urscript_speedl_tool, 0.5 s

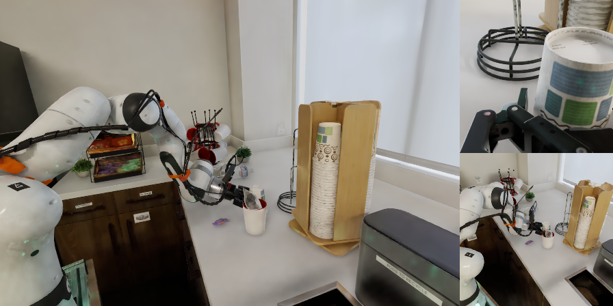R 99 473 884, 94 31 -16, -17 0 -98, 88. Camera 521, -2 27 96, 100 6 0

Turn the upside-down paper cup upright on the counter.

speedl(in_tool([0.026, 0.002, -0.008, 0.00, -0.01, 0.00]), a=5)
rq_move(46)
